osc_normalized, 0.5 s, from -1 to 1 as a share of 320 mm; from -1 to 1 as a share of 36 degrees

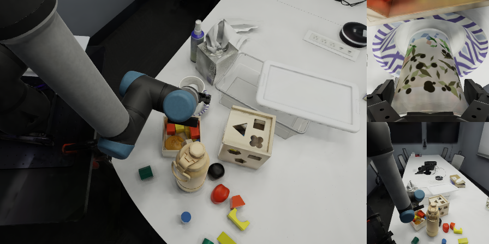R 504 91 85, 17 62 -76, -96 26 0, 79. Camera 446 -373 791, 3 45 -89, 100 -7 0

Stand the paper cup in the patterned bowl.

[-0.002, -0.009, 0.017, -0.052, 0.007, 0.000, -1.00]
